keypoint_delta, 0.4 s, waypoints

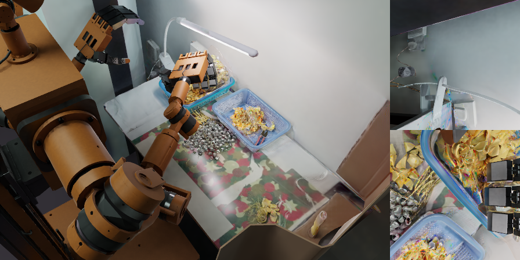R -20 955 1003, 11 97 -21, -90 1 -43, 58, tips -131 -50 134, -160 -116 133, -137 -144 130, -113 -170 117. L -291 885 1194, 46 82 35, 1 -39 92, 121, tips -132 38 143, -217 178 106, -192 209 104, -161 233 94. Camera 1049, 0 76 65, 100 0 0

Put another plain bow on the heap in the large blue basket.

R500501500496499497504499501i503502500m502501500r501501500 L499501502501500500500501500t500500500i501500501m501499501r500500500
